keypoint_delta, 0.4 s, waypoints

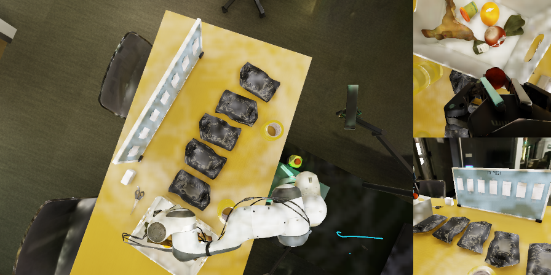R -175 1228 -288, 0 100 -3, -98 0 21, 43. Camera 1432, 0 100 7, 100 0 0

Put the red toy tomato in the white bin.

R474617469462500512542500501
